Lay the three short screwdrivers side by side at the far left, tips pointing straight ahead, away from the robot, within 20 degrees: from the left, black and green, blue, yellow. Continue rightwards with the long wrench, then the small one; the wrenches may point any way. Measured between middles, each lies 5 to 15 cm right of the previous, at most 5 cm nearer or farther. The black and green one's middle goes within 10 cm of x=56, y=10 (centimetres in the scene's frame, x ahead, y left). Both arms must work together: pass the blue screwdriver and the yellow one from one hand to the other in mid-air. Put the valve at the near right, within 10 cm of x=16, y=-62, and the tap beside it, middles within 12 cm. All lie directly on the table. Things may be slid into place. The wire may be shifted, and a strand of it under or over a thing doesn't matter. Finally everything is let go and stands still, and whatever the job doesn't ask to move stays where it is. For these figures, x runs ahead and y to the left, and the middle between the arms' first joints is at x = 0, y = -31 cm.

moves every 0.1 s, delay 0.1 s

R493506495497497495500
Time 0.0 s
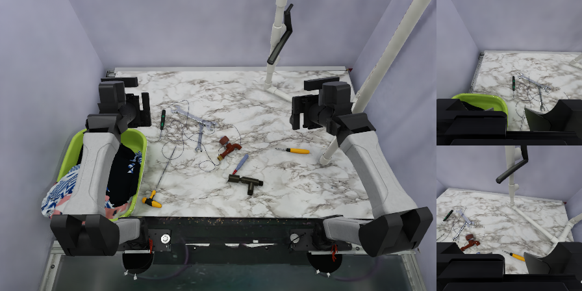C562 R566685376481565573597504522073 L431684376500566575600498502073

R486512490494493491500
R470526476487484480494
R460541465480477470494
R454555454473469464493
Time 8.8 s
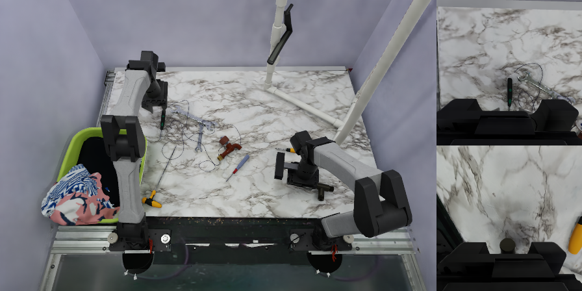C562 R581736336501600496519504598025 L438719408501596528600499502045

R497506513504498502490 L500505499
R498504508502498502490 L499504500
R499504505 L499502501
R500503504
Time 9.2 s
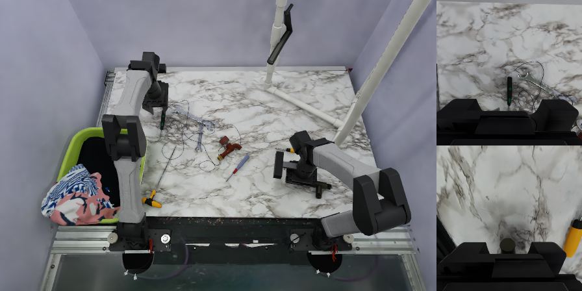C562 R580737339500600499518501598025 L438721407500597526600499503045

R500503503
R500503502500499500521
R499502502500499500521
R499502501500500500520
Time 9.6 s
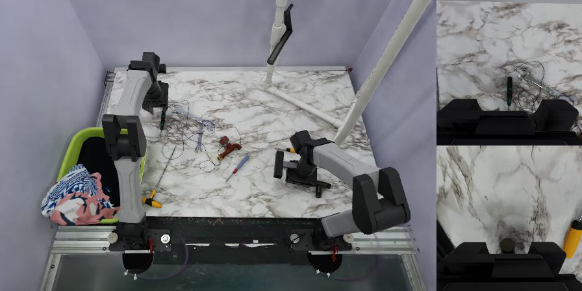C562 R580738340500600500518500598044 L438721407500597525600499503045

hold
hold
hold
hold
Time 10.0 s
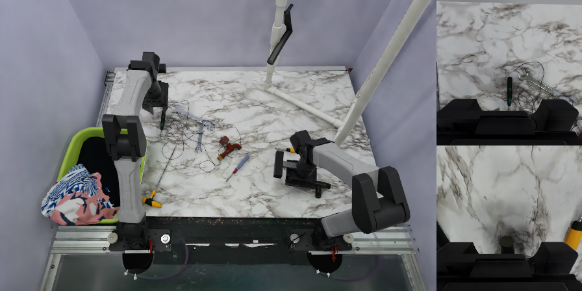C562 R580738340500600500518500598046 L438721407500597526600499503045

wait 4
R500494499 L500507503
R501489499 L501514505498500500500
R501475499 L501529510495501500500
R500460500 L501541514493501500500
R499448503 L501543511493501500500
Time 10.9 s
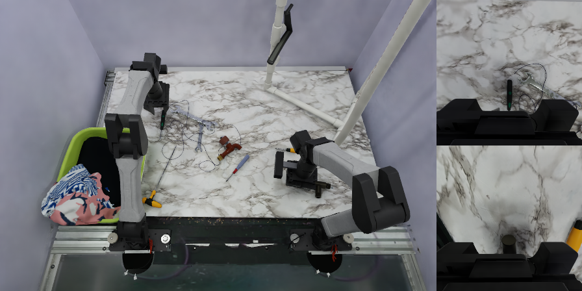C562 R581735339500600498518502598046 L438728411500597523600500503045

R500445501 L501539505494501500500
R502456495 L501523501496500500500
R502468490 L501511503
R503481489497500499500 L501502505
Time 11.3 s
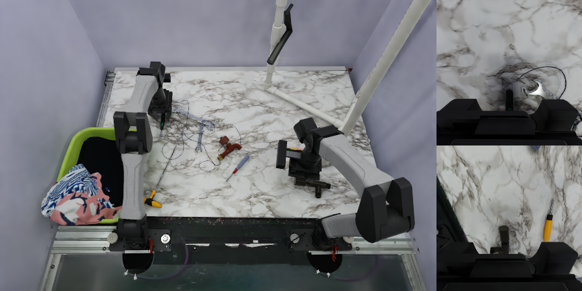C562 R580722342499600502518498598046 L438739411499599516600500503045

R502487492 L501500504
R502489496 L501500503
R500490499 L501501502
R500490501
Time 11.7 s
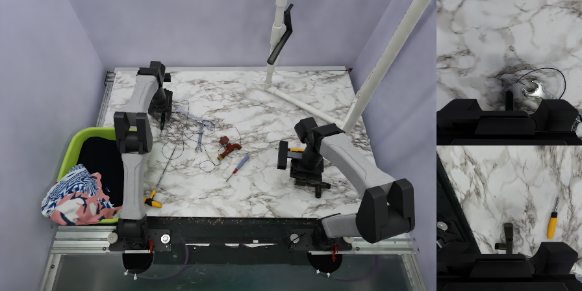C562 R580721340500600498518502598046 L438739412499599517600500503045

R500490502 L501501501
R500491502 L500501501
R500494501
R500498499 L500501499500501500460
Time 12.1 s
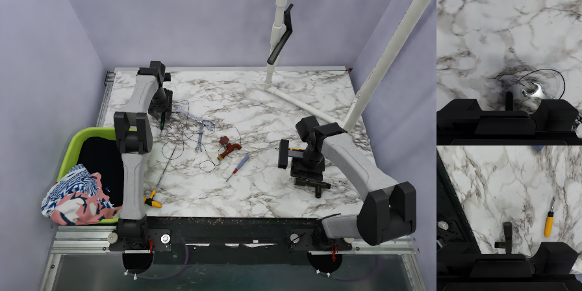C562 R580718340499600500518500598046 L438739413499598518600500503045

L500501499500501500460
L500501498500501500469
L500500498500500500486
L501501498500500500486
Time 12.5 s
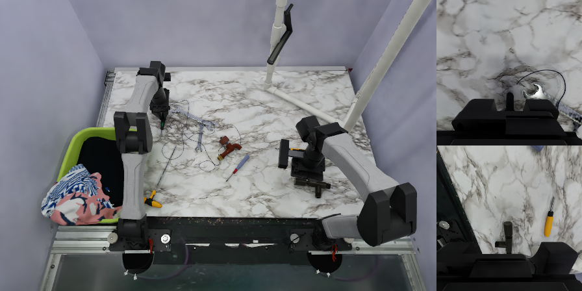C562 R580718340500600500518500598046 L438739413499598519600500503015

L501501498499500500486
L501492499501500499490
L501484500503500499490
L501466503507500499490
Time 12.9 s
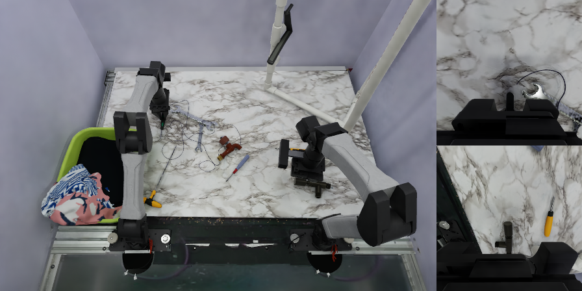C562 R580718340500600500518500598046 L438739413499598519600500503015

L501447506512500499490
L501440508514500499490
L501438509515500499490
L501453508511500499490
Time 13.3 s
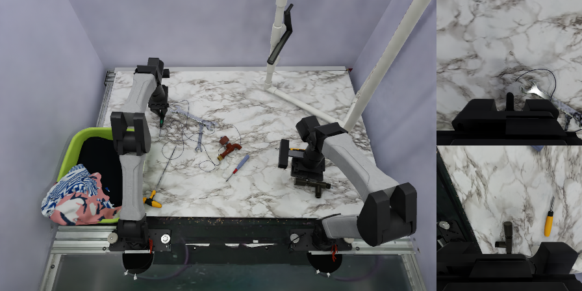C562 R580718340500600500518500598046 L438729414499596526600500503015

L501471505507500500490
L501483504504500500490
L500485503503500500490
L501485503503500500490
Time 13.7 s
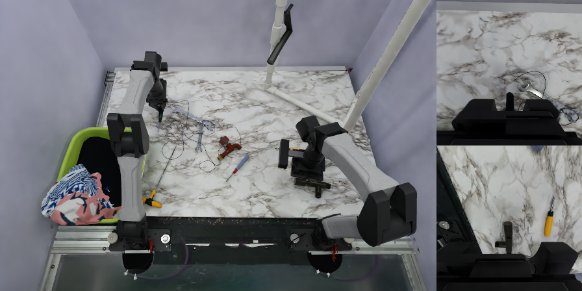C562 R580718340500600500518500598046 L438725414500596529600500503015

L501485503503500499490
L501487503503500499490
L501490501
L500493500
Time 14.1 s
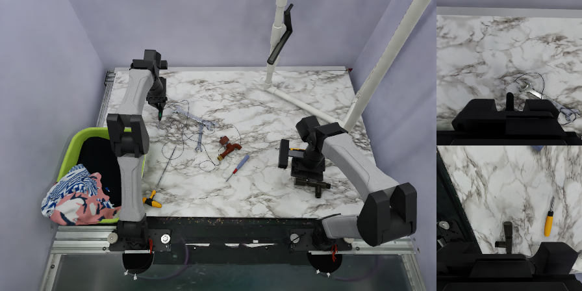C562 R580718340500600500518500598046 L438723415500595531600499503015

L500494500
L500494500
L500494501
L500495501
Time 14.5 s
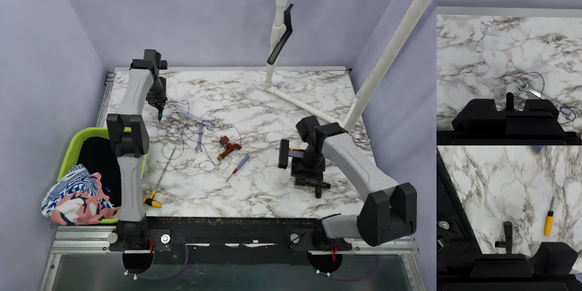C562 R580718340500600500518500598046 L438723415500595531600499503015

L500497501
hold
hold
hold
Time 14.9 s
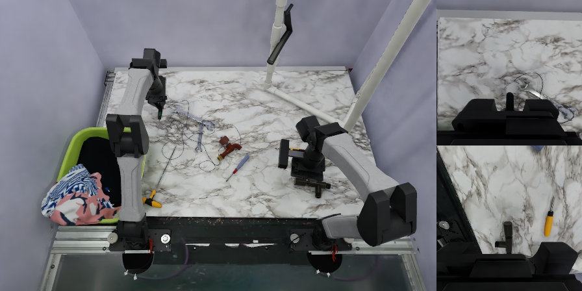C562 R580718340500600500518500598046 L438722415500595532600499503015

L501500499500507502490
L501500499499513503490
L503499498498529506490
L505499496497543508490
L506504494496555510490
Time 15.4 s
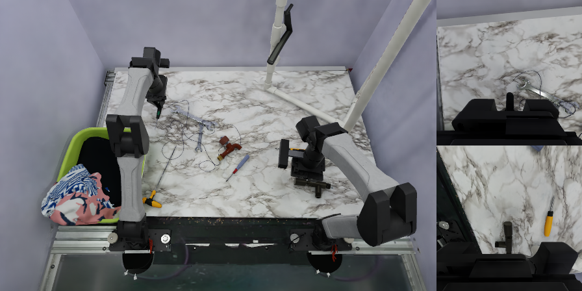C562 R580718340500600500518500598046 L439718416502594534598503483015

L506511491494562512490
L505514490495566512490
L504513491497568512490
L503517490497565510490
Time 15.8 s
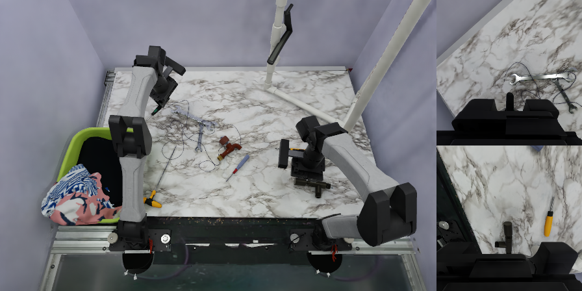C562 R580718340500600500518500598046 L441719414511596527571511430015

L503517491497560508490
L503528493494546504490
L502540492489533502490
L502549491487520502490
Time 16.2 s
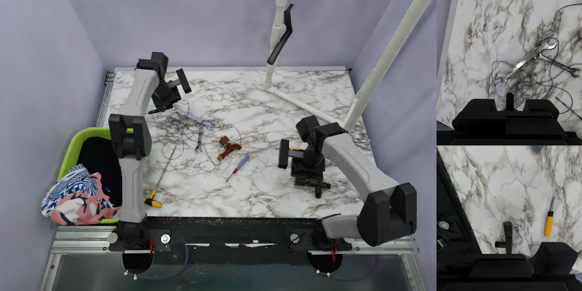C562 R580718340500600500518500598046 L441721412517597518530512405015

L501559490486511502490
L500555491488506501490
L500545493491504501490
L501534496494503501490
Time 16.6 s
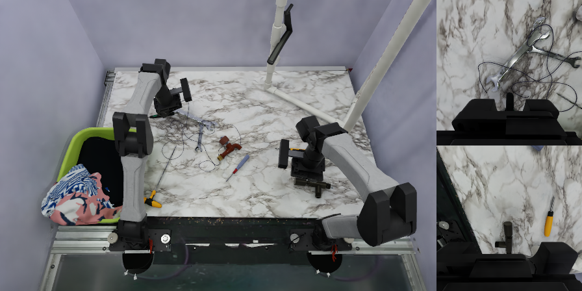C562 R580718340500600500518500598046 L441730410517598508522504402015

L501528498495502501490
L500528497495502501490
L500527496495501501490
L500527496495501501490
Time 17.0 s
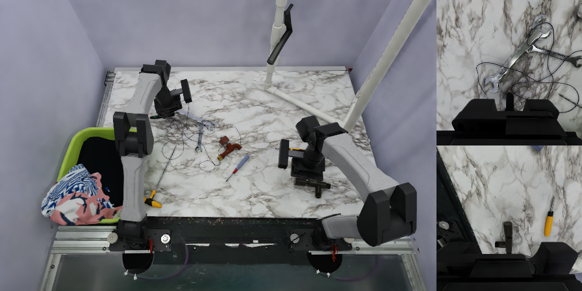C562 R580718340500600500518500598046 L441731411517598509521505402015

L500528495494501501490
L500524495494501501524
L500517496496501500524
L500506498499501500523
